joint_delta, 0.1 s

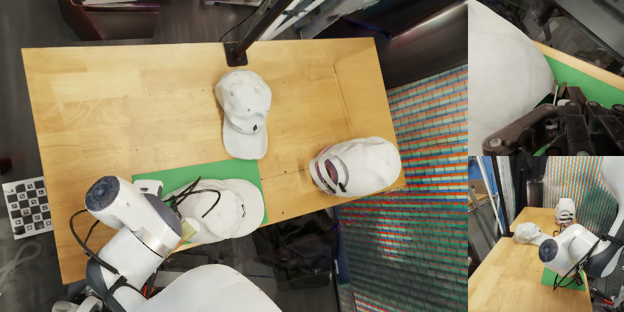R joints 12 17 20 -142 -29 122 10, 306 113 22, -25 -54 -80, -75 63 -20, 0. Camera 383 292 886, 19 -35 -92, 15 -91 38

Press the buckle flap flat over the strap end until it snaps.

R501492502495503499499501
